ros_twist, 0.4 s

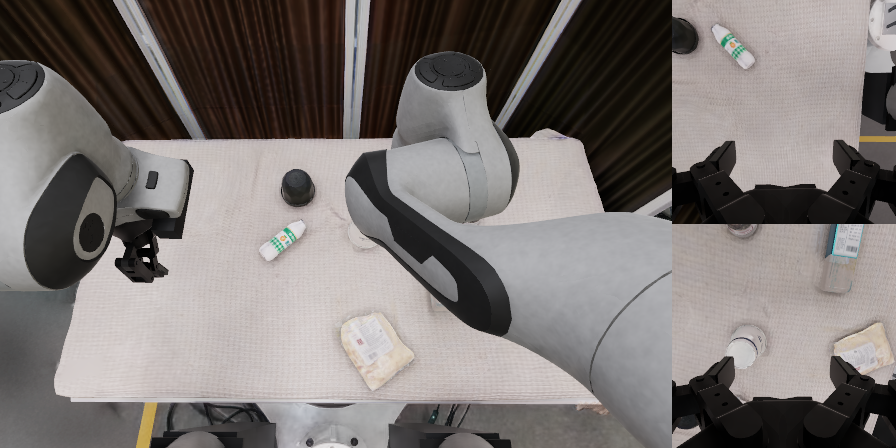R 422 -127 233, -2 -2 -100, -99 -16 2, 85. L 335 244 313, 2 -1 -100, -100 2 -2, 85. Camera 110 -4 879, 41 0 -91, 0 -100 1

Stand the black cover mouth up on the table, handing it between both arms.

right_twist: {linear: {x: 0.068, y: 0.089, z: -0.044}, angular: {x: 0.00, y: -0.01, z: 0.08}}
right_gripper: {position: 0.085}
left_twist: {linear: {x: 0.000, y: 0.000, z: 0.000}, angular: {x: 0.00, y: 0.00, z: 0.00}}
left_gripper: {position: 0.085}
